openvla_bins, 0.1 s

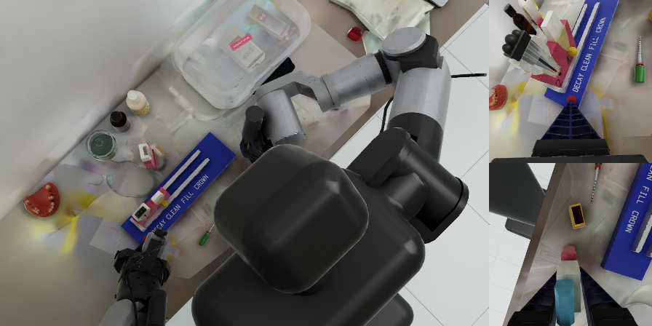R 40 7 1434, -10 42 90, -92 -38 7, 35. L -226 183 1402, -3 -52 85, 90 35 25, 0. Camera 1439, 0 -19 -98

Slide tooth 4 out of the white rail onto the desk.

128 128 128 128 128 128 91 128 128 128 128 128 128 0
